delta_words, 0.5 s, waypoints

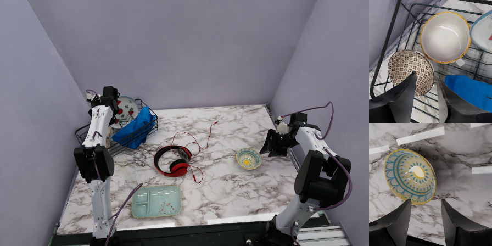R 376 769 492, -32 86 40, 91 39 -11, 44. L -425 711 613, -67 69 27, 57 26 78, 29. Camera 881, -1 75 66, 100 2 0

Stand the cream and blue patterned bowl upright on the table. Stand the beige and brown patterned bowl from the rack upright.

R left 4 down 54 away 2 cw 1 close 1 L right 2 down 73 near 8 ccw 11 tipright 10
